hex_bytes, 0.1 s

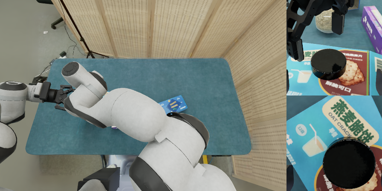R -278 743 280, -1 100 2, 78 3 -63, 85. L -384 710 258, 91 42 1, 1 -1 -100, 85. Camera 859, 0 93 37, 100 0 0

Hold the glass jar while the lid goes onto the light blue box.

8008017B27ED7FA80A000800800800800800800011
